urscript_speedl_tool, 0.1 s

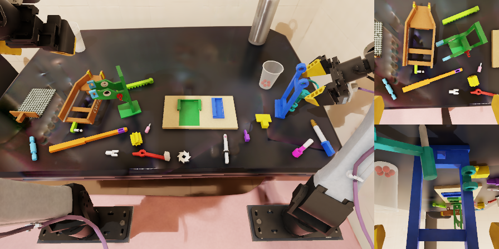R 366 430 441, -67 72 18, -23 3 -97, 93. L -285 241 347, 0 90 44, 100 0 -1, 93. Camera 547, 0 82 57, 100 0 0

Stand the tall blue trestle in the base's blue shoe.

speedl(in_tool([-0.005, -0.001, 0.002, 0.00, 0.00, 0.00]), a=5) # right
rq_move(0) # right
speedl(in_tool([0.000, 0.000, 0.000, 0.00, 0.00, 0.00]), a=5) # left
rq_move(0) # left
